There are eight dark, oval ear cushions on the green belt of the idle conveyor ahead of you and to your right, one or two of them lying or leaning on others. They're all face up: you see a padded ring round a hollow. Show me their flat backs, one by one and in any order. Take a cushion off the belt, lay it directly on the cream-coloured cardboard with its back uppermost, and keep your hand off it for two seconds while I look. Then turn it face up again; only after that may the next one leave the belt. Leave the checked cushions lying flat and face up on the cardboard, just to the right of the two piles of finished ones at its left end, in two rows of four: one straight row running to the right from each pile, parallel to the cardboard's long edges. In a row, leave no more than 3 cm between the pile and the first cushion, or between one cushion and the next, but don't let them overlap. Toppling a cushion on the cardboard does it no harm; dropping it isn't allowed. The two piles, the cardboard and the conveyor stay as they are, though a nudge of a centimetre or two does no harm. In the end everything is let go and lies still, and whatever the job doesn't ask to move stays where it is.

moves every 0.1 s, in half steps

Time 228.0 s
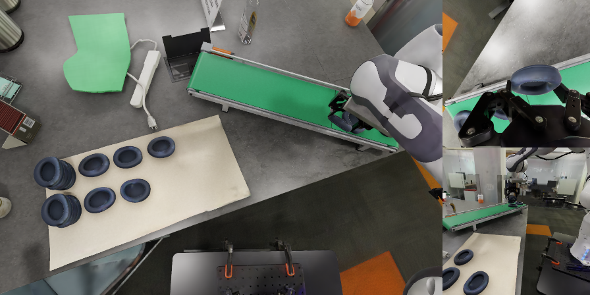C570 R610659327497600494417501556077e577557222

R432490501478478517490
R427494499476478517490
R425498498476476517490
R431500497476478515490
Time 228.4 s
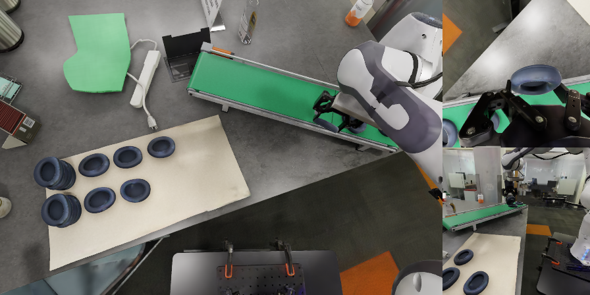C570 R596659324492598481410501544077e575559225

R429504493476478513490
R428506487476478513490
R427508483473478512490
R429510479473478510490
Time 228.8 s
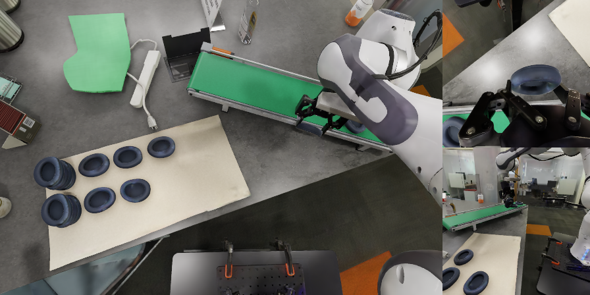C570 R582660320489594468405500532077e573561228

R430512477475478507490
R434514474475478507490
R457508483480484505490
R461510481480484503490
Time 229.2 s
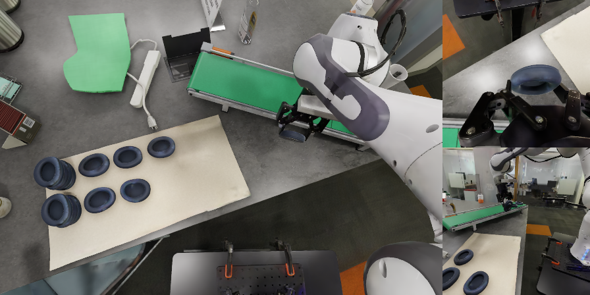C570 R570663315489590457402499522077e571562231

R459512477480484501490
R450516470478480501490
R463514479482484498490
R461516477481482496490
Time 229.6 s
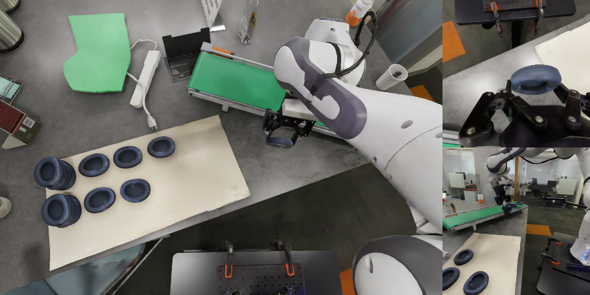C570 R560665309491585448401498513077e568564234

R458516471479482497490
R449518466477480497490
R462516475481484496490
R460518475481482494490
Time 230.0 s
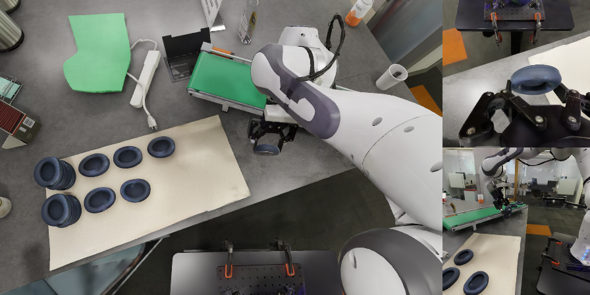C570 R550668304495580440400497504077e565566237

R458518471479482493490
R449518466477480493490
R463516479481484492490
R461516479483484492490
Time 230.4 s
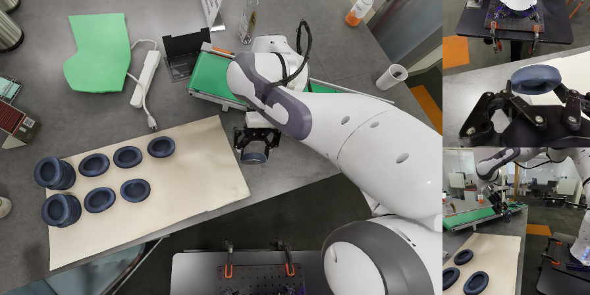C570 R540671297502573432400497494077e562569240

R457516477481484490490
R448518475479482491490
R460514485483486490490
R456516488482486488490
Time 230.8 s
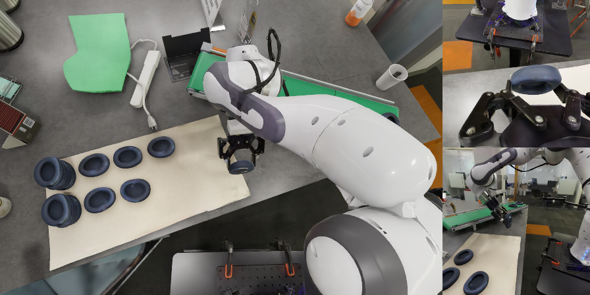C570 R530674290510567426401496484077e557572243

R452516486482486486490
R443518483480484486490
R457516492484488486490
R457526494482488484490
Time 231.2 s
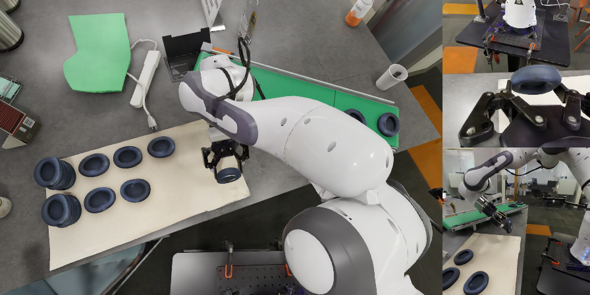C570 R521676284518559422403496475077e552577247

R457536494480488485490
R459540497480488485490
R466562502480490483490
R475576507478492483490
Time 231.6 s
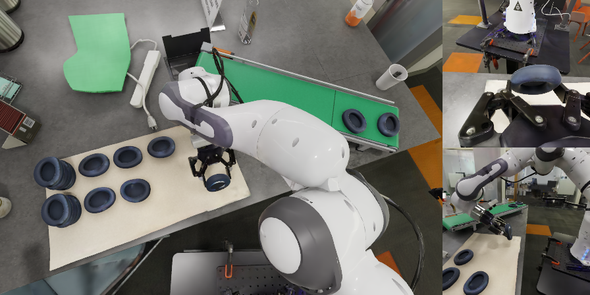C570 R513682280527550418406496467077e546586252

R490582515480498483490
R501582522482502482490
R509560525488504483490
R512538529492504487490
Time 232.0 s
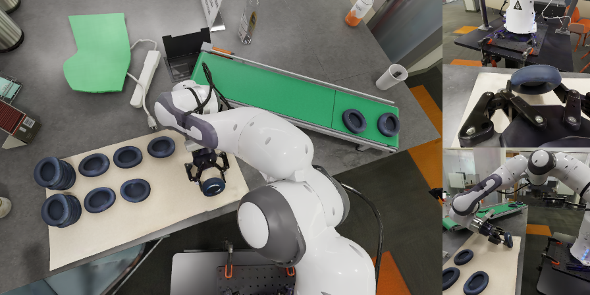C570 R511692278530541414406495465077e541598256

R512516529498504488514
R512510529502502488512
R512510527505502489512
R511508525503502490506
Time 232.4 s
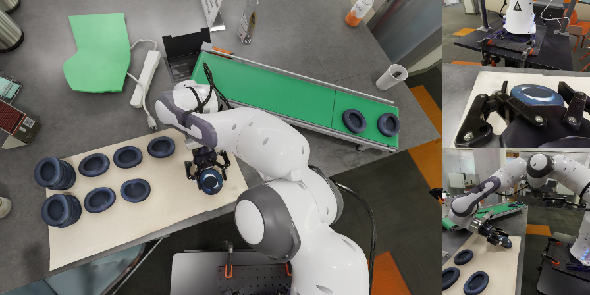C570 R511693279530540413406496466088e540602257

R511508523503502490500
R509506519503502490500
R504504516503502494500
R502500514
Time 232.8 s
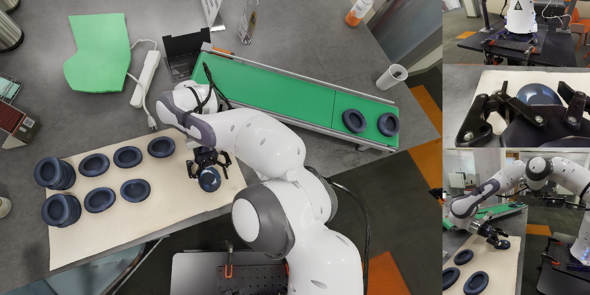C570 R513695281531539413406500466088e539604258

R501496510
R501494506
R500496502
R492488519
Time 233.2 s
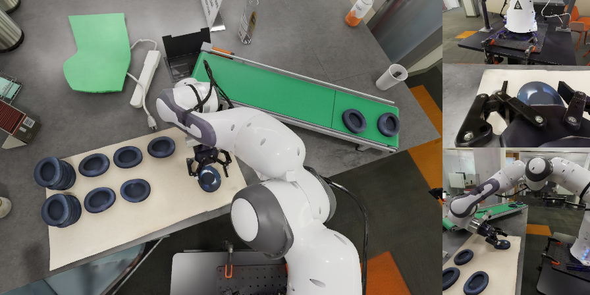C570 R513694282531540413406500467088e539605258

R485480538
R476470562511500505500
R471468572519500510500
R478476559519498510500
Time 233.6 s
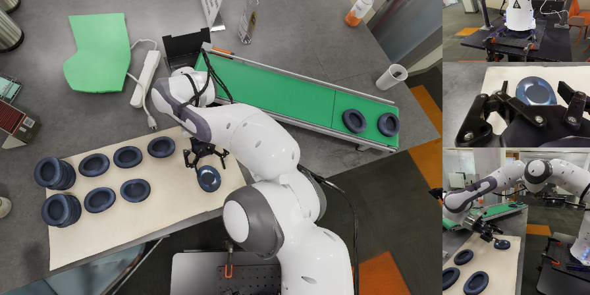C570 R509690290530545416405502468088e536607258

R485474552526498515500
R488474548535496518500
R488470548543496521500
R492462543545494522500
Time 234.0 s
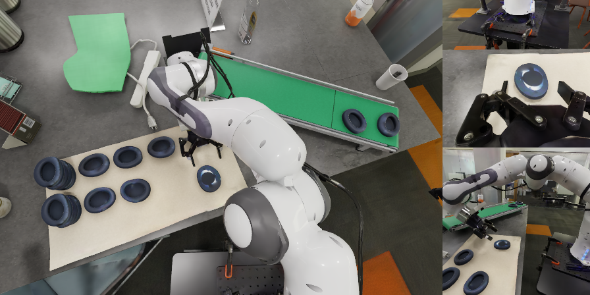C570 R505687299526560424405502469088e536601256

R498462531541494519500
R504468518536494515500
R508484501524494511500
R511494489513494506500
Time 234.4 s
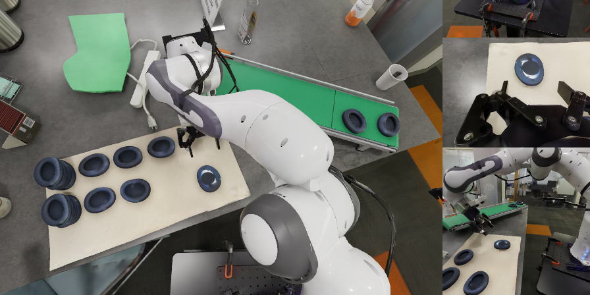C570 R504682305522573435405501469088e540590253

R512504482506494503500
R508508485504494503500
R506506487504496503500
R507504491505496505500
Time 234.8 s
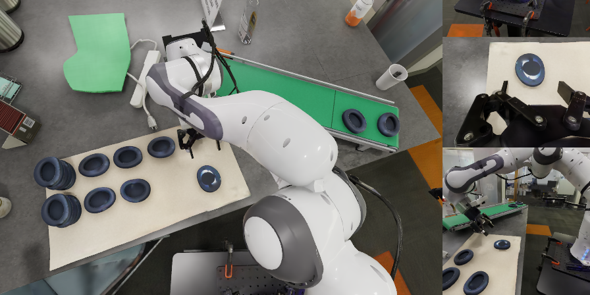C570 R504682304522574436405501469088e541587252

R509500489503496504500
R508502485
R504506481
R500510484
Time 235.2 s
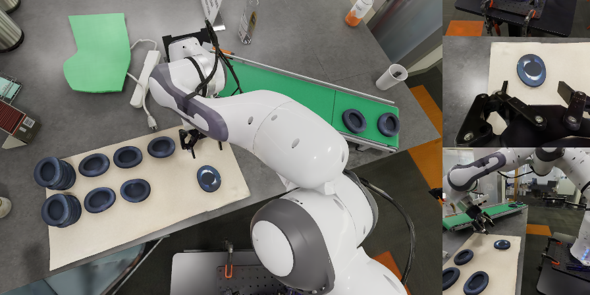C570 R506681304522575438405500468088e543584251

R497510490
R497506496
hold
R499500504
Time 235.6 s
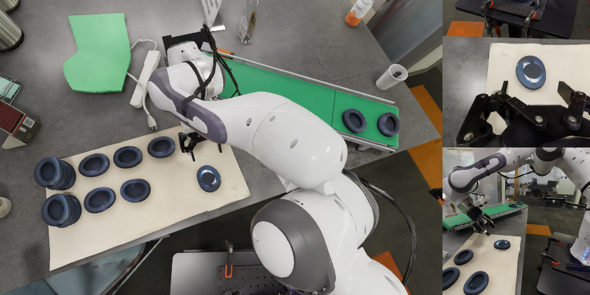C570 R505682302523574437406500467088e543584251

R499500506
R499500506
R499500506
R499500506
R499500504
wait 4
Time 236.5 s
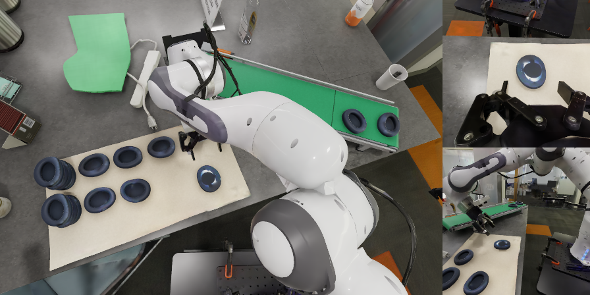C570 R505682303522575437406500467088e543584251

hold
hold
hold
hold
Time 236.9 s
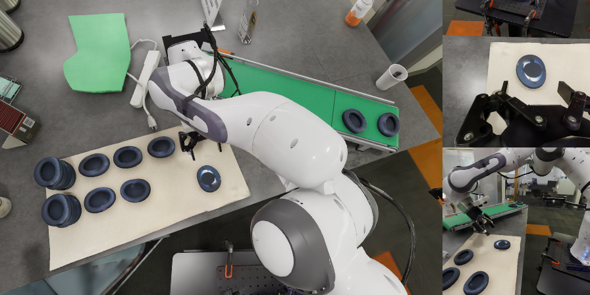C570 R505682303522575437406500467088e543584251

hold
hold
hold
hold
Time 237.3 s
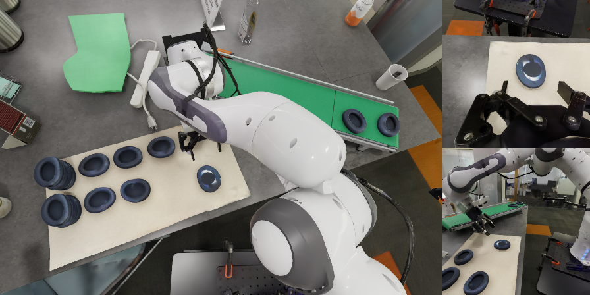C570 R505683303522575437406500467088e543585251

hold
hold
hold
hold
